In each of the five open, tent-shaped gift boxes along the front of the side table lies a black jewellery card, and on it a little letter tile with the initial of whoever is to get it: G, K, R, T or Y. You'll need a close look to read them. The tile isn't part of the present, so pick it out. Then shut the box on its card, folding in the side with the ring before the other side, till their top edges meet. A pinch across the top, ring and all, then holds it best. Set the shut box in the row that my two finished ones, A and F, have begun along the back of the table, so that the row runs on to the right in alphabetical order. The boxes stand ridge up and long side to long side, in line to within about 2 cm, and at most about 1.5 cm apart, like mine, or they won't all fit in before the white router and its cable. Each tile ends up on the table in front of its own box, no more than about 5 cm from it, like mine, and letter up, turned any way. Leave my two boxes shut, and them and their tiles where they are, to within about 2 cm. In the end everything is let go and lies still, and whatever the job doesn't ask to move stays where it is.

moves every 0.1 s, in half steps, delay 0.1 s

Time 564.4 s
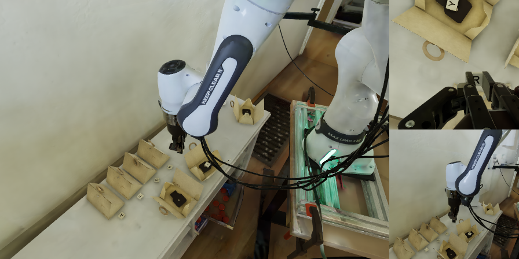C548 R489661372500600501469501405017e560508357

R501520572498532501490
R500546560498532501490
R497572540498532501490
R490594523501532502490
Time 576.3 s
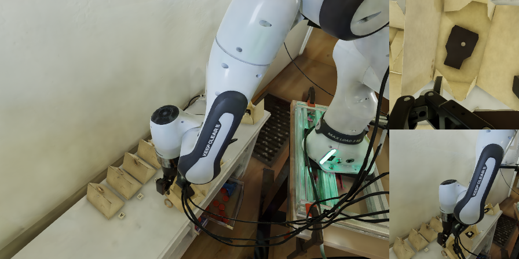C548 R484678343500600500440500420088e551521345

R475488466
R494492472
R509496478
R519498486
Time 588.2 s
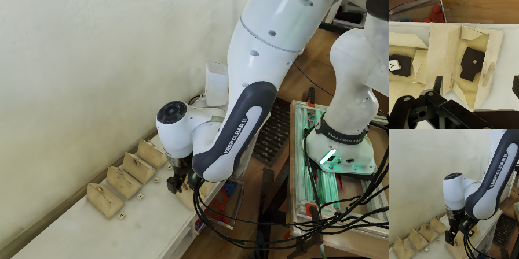C548 R495668343508599507439511422088e560512341

R511472532516518491500
R513480533514514492500
R511480532514512492500
R508480527514510492500
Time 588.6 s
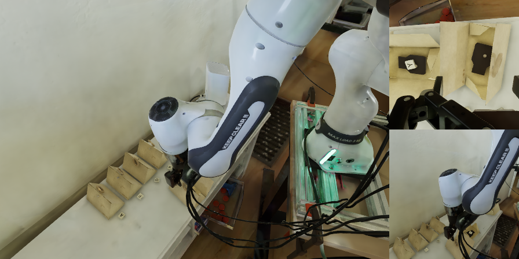C548 R496665347513598511433518428088e563511339

R508478524514510492500
R506482518511508494500
R505484514510504497500
R504486509509504498500
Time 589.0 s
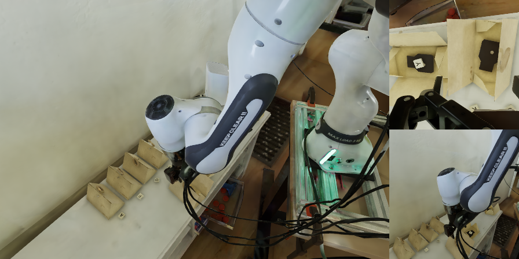C548 R497664349516598513431521431088e563511339

R504486509509502498500
R506488508508502497500
R504488509508502497500
R504488505506502498500
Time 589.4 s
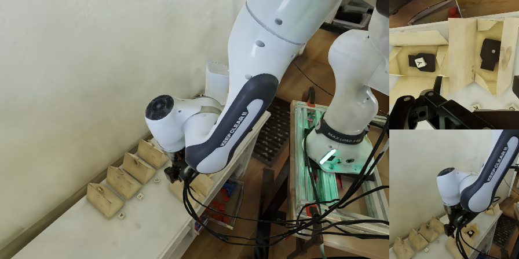C548 R497664350517598515431522431088e563511339

R501490502
R500492500
R502496499
hold
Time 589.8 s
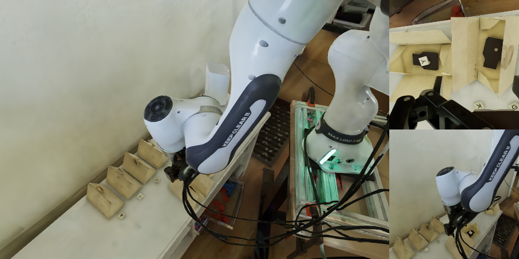C548 R497663350517597517431524432088e564510338

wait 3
R484500509
R469500519500496500500
R467518523
R467538523
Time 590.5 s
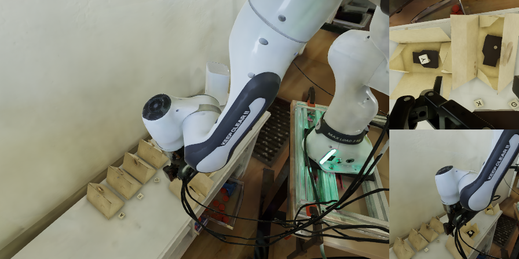C548 R496662351517597517430524432088e563511339

R472560523
R474576519
R480584510
R482588503
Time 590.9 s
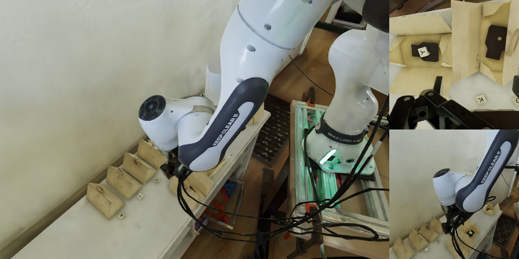C548 R494666354518597518431526433088e560514339

R492574506489498508500
R500556510482498516500
R505540514477498520500
R512528516476498521500
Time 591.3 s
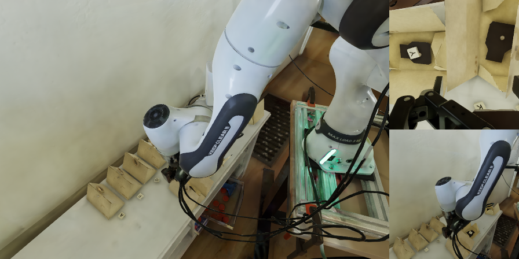C548 R493674356515598516431522431088e555518339

R513520510476498521500
R512512503477498520500
R505508494480500517500
R499508488482500516500
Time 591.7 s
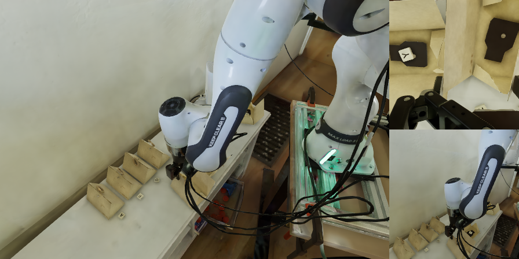C548 R494678358506600507430509430088e553518346

R495508486485500514500
R495508486488498511500
R487500482494498505500
R480492477
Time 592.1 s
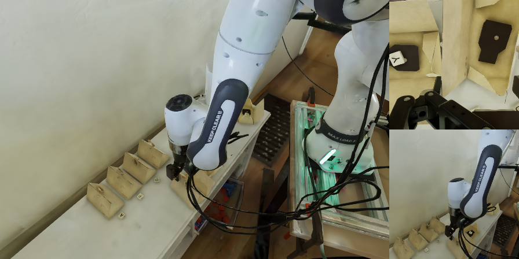C548 R493679356501600501429501429088e552518351

R475486471
R474484469
R475486471
R476490475
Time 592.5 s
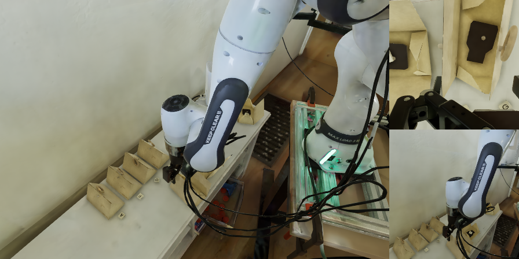C548 R489677352500600500431500428088e552518350

R478494477
R478498477
R500502473
R517504472
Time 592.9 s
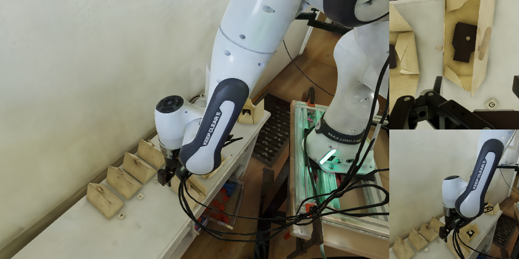C548 R486675348500600499431499428088e553517348

R531508474
R530506483
R530504487
R527500490
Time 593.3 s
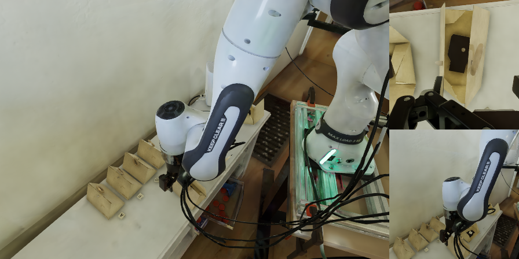C548 R488675344501600499431500428088e554517346

R526498491
R524498489
R523498488
R523498488
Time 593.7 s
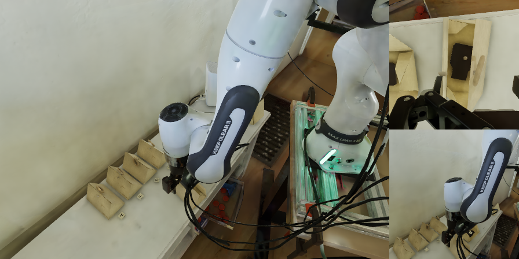C548 R491675342502600500431501428088e555516345

R522498489
R517500492501504504500
R514500495501504504500
R509500498501504504500
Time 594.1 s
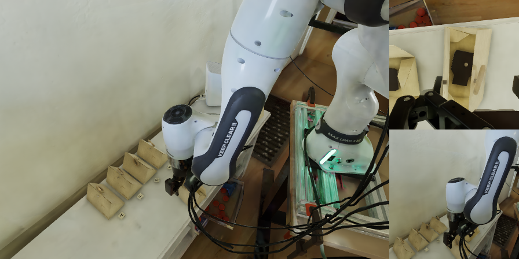C548 R493675341502600500431501428088e556516344

R506500501
R505500504
R504500505
R505500504
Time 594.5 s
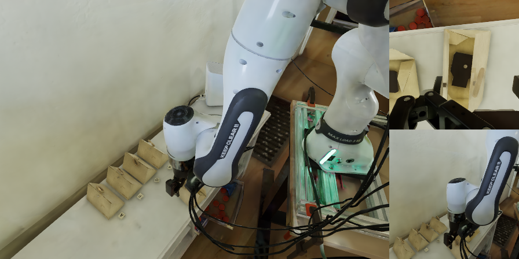C548 R494675340501600500431501428088e556515344

hold
hold
hold
hold
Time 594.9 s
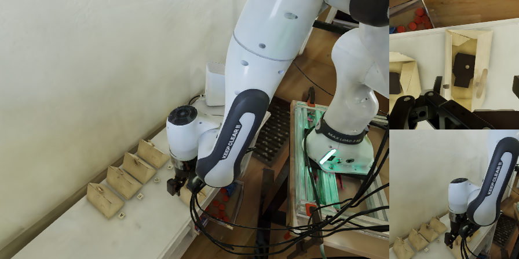C548 R495675340500600500429500429088e557515343

hold
hold
hold
R498498501499502498460
R498496501499506498460
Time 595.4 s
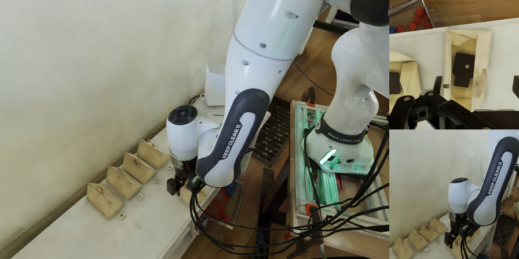C548 R494675341500600500429500429087e557515343

R500496500499506498460
R499498498499506498460
R500498497499504498460
R502500496499502498460
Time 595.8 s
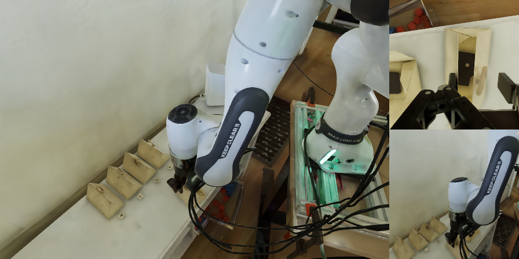C548 R494674341499600500428500431053e557515343

R502500496500502497460
R503500498500502497461
R503500498500502497470
R502500499499502498476
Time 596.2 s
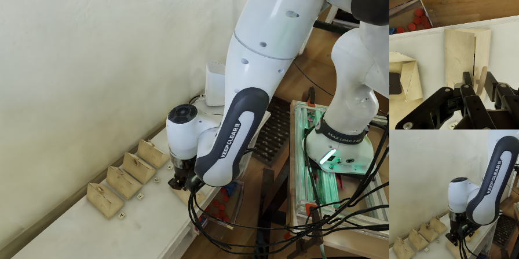C548 R494674341500600500428500431023e557515343

R500500500500502500477
R500500500500500500477
hold
R500456500
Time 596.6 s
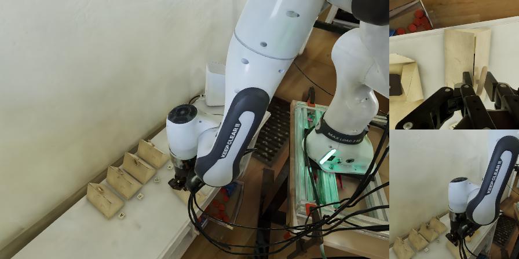C548 R495674341500600500427500432023e558514343

R500410500
R496374508
R496352515500496500490
R496372538500494500490
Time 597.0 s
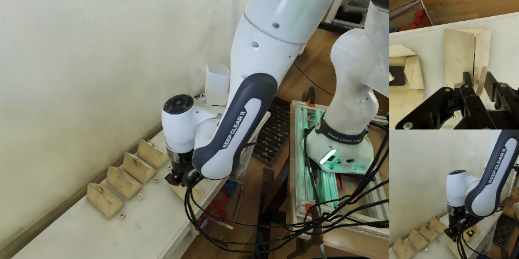C548 R492664341500600500427500432023e563509344

R492400556500492500490
R487438575501492502490
R481466587503490500490
R474486592503490500490
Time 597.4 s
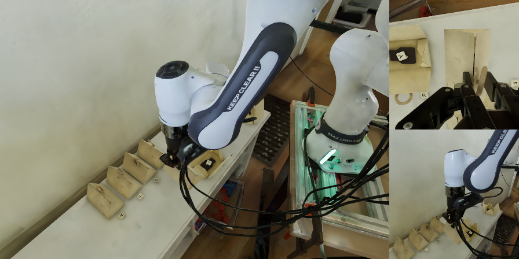C548 R490649348500600499428499431023e572501350

R468494597503488500490
R460494596503488500490
R454494595503486500490
R451496595503486500490
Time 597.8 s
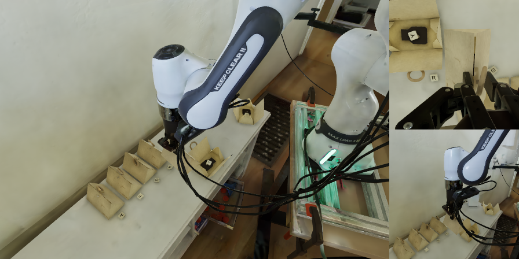C548 R487646361500600499429499430023e571500354

R450500596503486500490
R450504596504488499490
R448506597504488499490
R448506597504488499490
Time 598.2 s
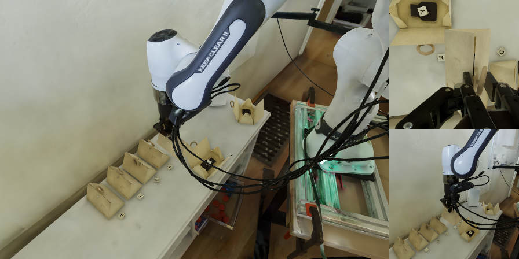C548 R482644374500600498431499428023e569501358

R446506598503488500490
R448516597503488500490
R447526595503488500490
R451552582502488499490
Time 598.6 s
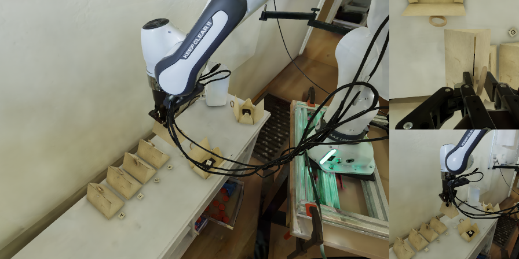C548 R477642387500600499433499426023e565504362

R455574567502488499490
R463598543502488499490
R468612524500488500490
R471590512500490503490e442558519
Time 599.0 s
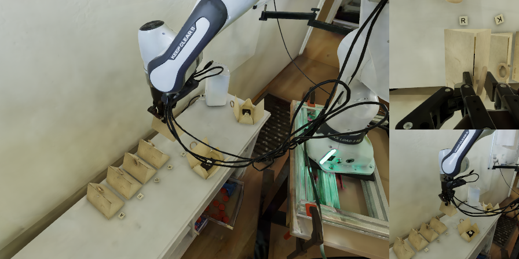C548 R475649396501600500436501423023e559509364

R470586507501492504490
R473578508501494504490
R474572509499494506490
R476558508499494506490
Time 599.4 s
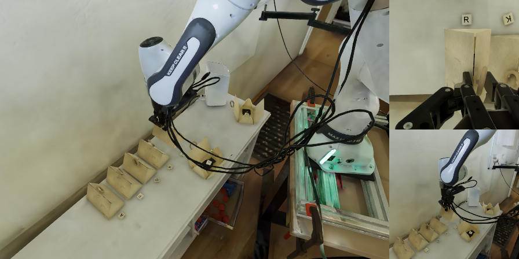C548 R474660397503600500437502422023e553515365

R478554507499494506490
R478550507499494506490
R478546507499496506490
R479546506499496506490
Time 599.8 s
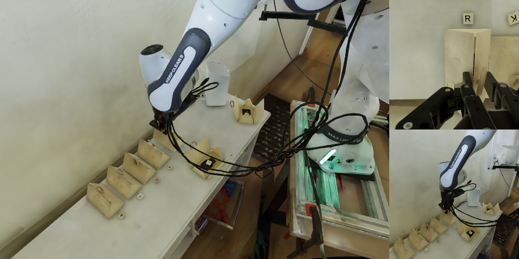C548 R474665397503600500438502422023e550519366

R480544507500496507490
R480542507500496507490
R482542506499496506490
R482540506499496506490
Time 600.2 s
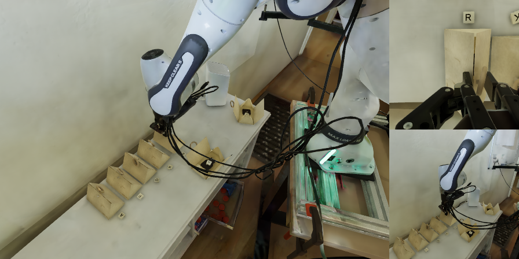C548 R473669397502600500437502422023e548521366

R480534507499494506490
R480528507499494506490
R482524506499496506490
R482522506499496506490
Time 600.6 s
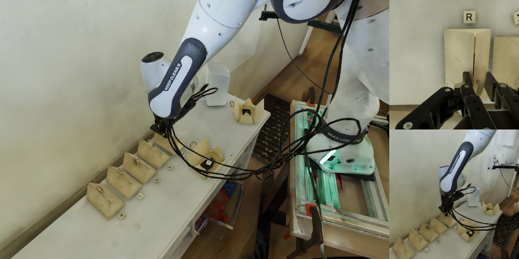C548 R473671397503600500438502422023e547522366

R484520505499496506490
R484520505499496506490
R486520505
R491516504
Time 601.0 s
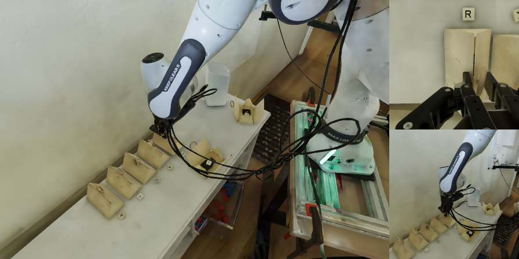C548 R472672397501600500439501421023e547523367

R494508502
R497502500
R498496497
R500494497
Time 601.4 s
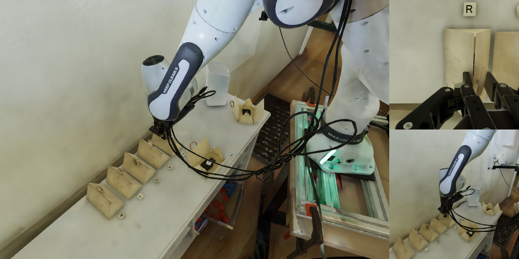C548 R471674398500600500439500421023e546525368

R502496499
R504496499
R504496499
R504496499
R504496499
R504496499
R504496499
R504496499500500500531
R504496499500500500531
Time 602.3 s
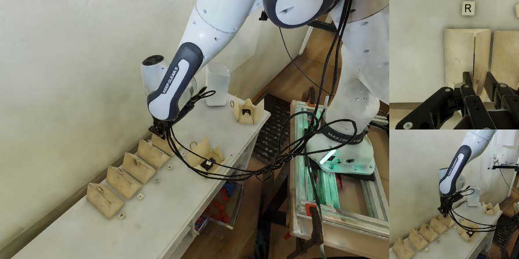C548 R470674398500600500439500421023e546525368

R504466499500500500531
R504436499500500500523
R524414505502500499515
R546404511500500497506
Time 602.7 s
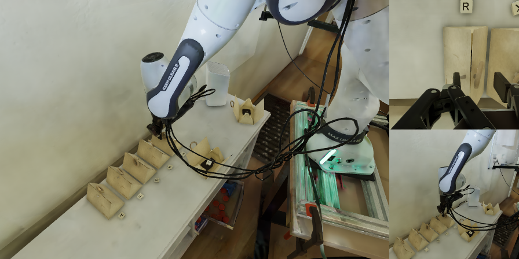C548 R470670398499600500439499421051e547522368

R576424518502502496500
R598448524501504494500
R612472528502514493500
R613488530504524495500
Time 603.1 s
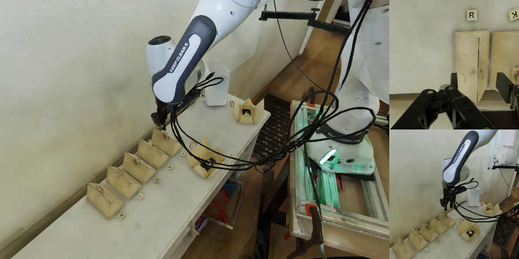C548 R477659401499600499436498423054e555513368

R607494532503534498500
R603494530503540500500
R599494528503544500500
R596492528503544500500
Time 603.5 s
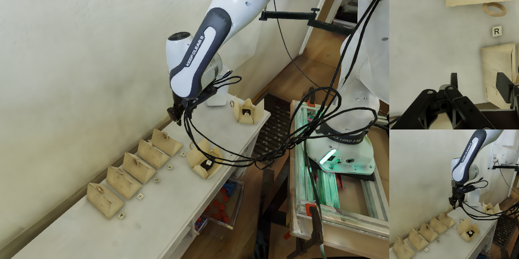C548 R493659406501600499426500433054e560508369

R595490529501546502500
R593490527501546502500
R592490528501546502500
R593490530501546502500
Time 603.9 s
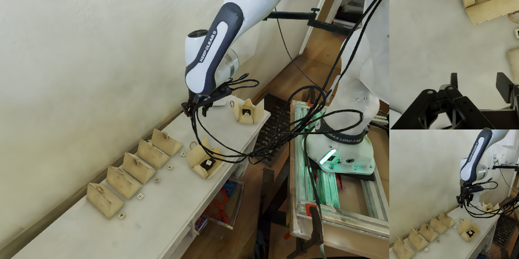C548 R508660410501600499413501451054e565504370

R591490531502546503500
R590490532502546503500
R590488532502546503500
R588488534501546502500
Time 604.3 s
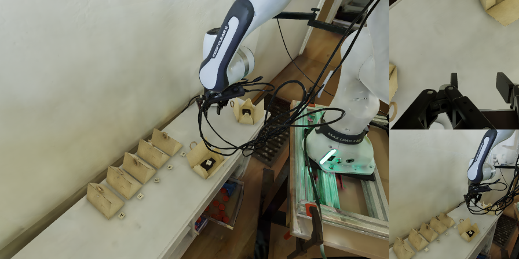C548 R522660415501600499404501471054e570501372

R588488534501546502500
R585488533502546503500
R585490533502546503500
R585490533502546503500
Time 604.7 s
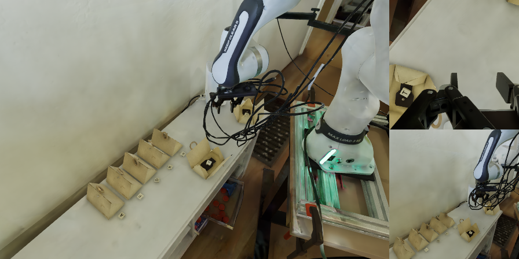C548 R536659419502600499400502492054e574499375

R585490539502546503500
R583490543501546504500
R577492552501546504500
R573492560502546503500
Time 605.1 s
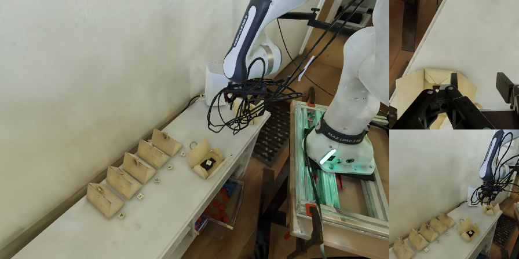C548 R550660424502600499401502514054e578497378

R564496572502546503500
R557498579502546503500
R547500582502536503500
R536504581503526500500
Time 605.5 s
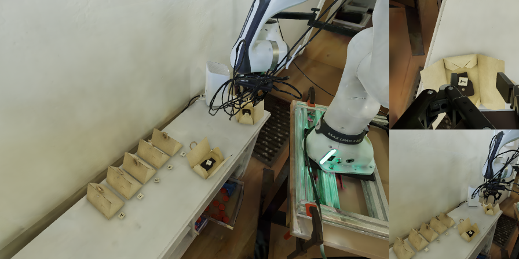C548 R561659432500600499407501536054e581497382

R525506576503516500500
R513508558502508499500
R510510550
R509512546
